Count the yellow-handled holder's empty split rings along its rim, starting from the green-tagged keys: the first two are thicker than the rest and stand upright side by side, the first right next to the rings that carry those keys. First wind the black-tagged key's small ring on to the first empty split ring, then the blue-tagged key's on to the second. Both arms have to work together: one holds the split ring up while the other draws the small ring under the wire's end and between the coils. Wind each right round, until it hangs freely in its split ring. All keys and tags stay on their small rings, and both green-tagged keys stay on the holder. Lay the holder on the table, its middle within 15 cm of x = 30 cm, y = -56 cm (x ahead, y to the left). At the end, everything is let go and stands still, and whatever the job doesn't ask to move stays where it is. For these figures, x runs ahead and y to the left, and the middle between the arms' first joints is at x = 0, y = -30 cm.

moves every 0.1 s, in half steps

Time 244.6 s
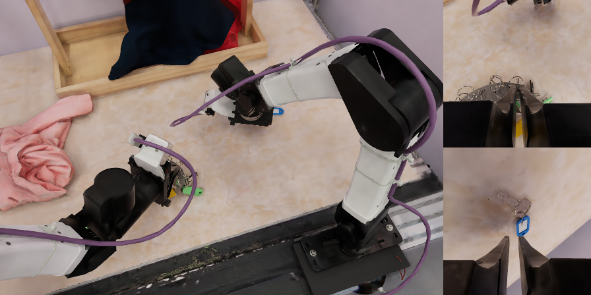C558 R528680382514582556513443581012 L476664334545528585588501453006

R490500518502502507500
R485496522503502509500
R481494527505502510500
R480492529505502510500
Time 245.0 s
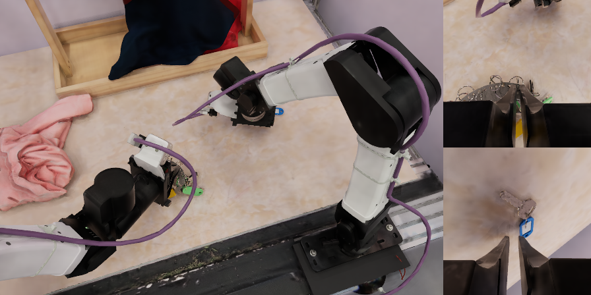C558 R530682383515583553514445582012 L476664334545528585588501453006

R478488529507502511500
R474482528509500511500
R473480527509500511500
R473480525509500511500
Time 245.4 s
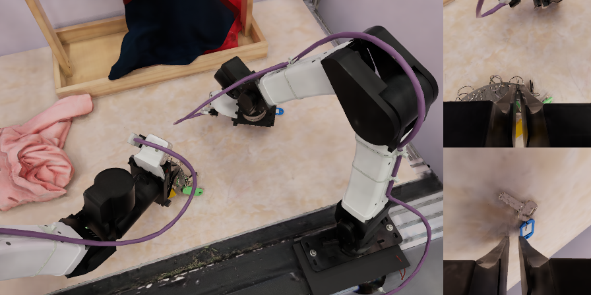C558 R530682383516583553515445582012 L476664334545528585588501453006

R473480525509500511500
R476482522508500509500
R485488514506500506500
R492494506
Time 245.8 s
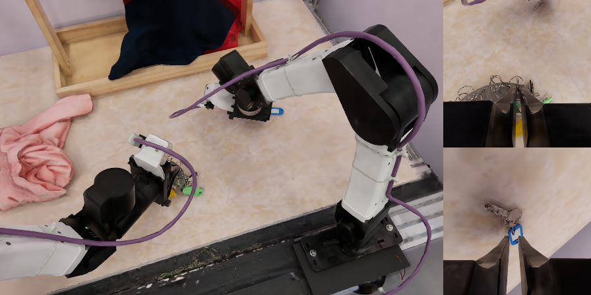C558 R527680386512582556517442580012 L476664334545528585588501453006

R498500499
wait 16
R505506497
R507510498
R506514502
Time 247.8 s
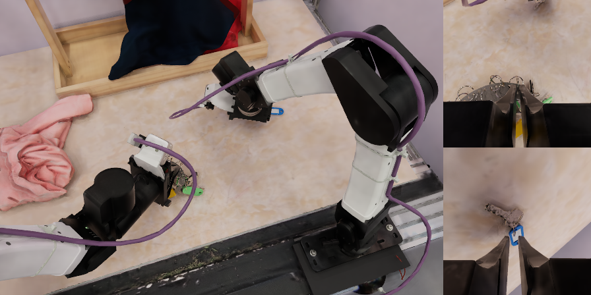C558 R527681386512582556517442580012 L476664334545528585588501453006

R505516506
R501514509
R504516508
R505516504
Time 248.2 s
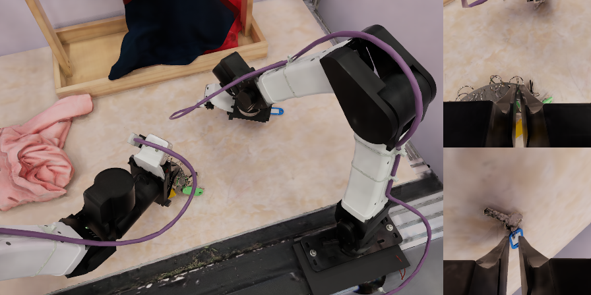C558 R527681387511581557518441579012 L476664334545528585588501453006

R506514502
R506512502
R506512500
R506512500
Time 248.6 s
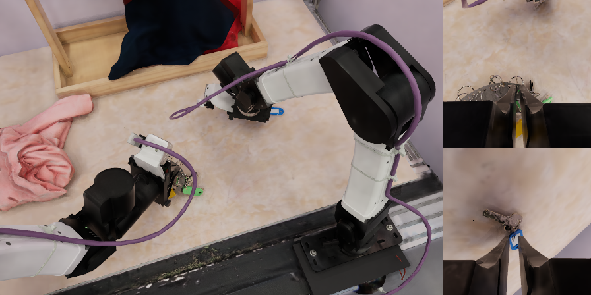C558 R527682387511581558519441579012 L476664334545528585588501453006

R506512500
R506510500
R502506501
hold
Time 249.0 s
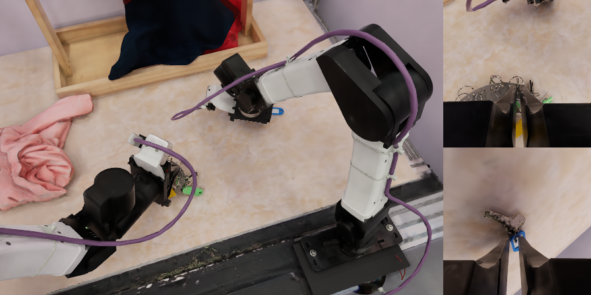C558 R528683387512582557518442580012 L476664334545528585588501453006

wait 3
R497496503
R494496505
R495496503
R494494505
R494494505
R494494505
R494494505
R494494505
R494494505
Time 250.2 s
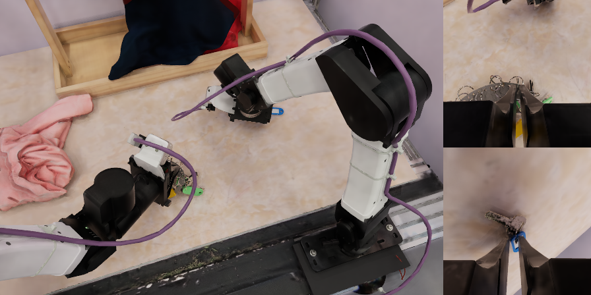C558 R528683387512582556517442580012 L476664334545528585588501453006

R497494503
R497494501
hold
hold
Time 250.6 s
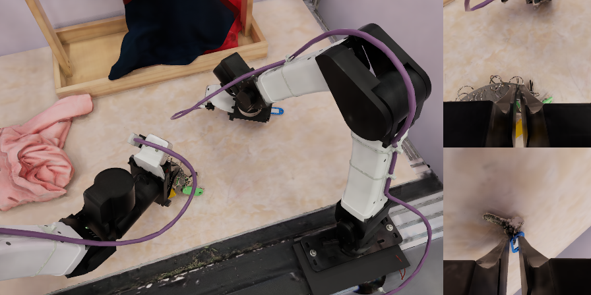C558 R528683388512582557517442580012 L476664334545528585588501453006

hold
R500498500500500500488
R500498500500500500488
R499498502500500500493
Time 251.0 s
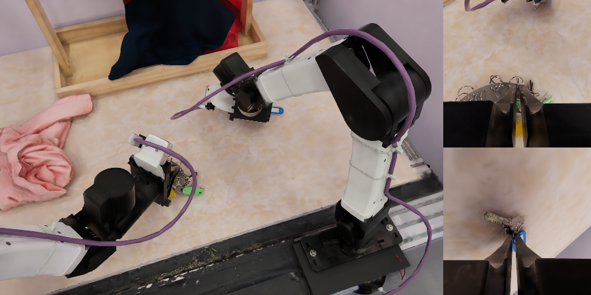C558 R528683388512582556517442580003 L476664334545528585588501453006

hold
hold
hold
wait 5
R487476488494498506499
